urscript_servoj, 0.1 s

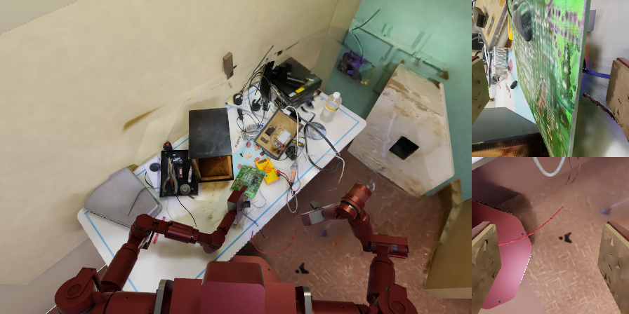R joints 151 -64 -111 -112 63 136 31, 351 -304 164, 23 9 -97, 34 -94 -1, 45. L joints 32 92 24 -82 14 68 -30, 480 -29 48, 84 -37 -41, -46 -5 -89, 57. Camera 43 -8 1198, 48 2 -88, 4 -100 0
servoj([2.6418, -1.1165, -1.9435, -1.9562, 1.1020, 2.3761, 0.5406]) # right
rq_move(99) # right
servoj([0.5613, 1.6139, 0.4245, -1.4379, 0.2436, 1.1824, -0.5209]) # left
rq_move(57) # left

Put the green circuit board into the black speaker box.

rq_move(100) # right
servoj([0.5645, 1.6108, 0.4317, -1.4299, 0.2747, 1.1776, -0.5476]) # left
rq_move(197) # left
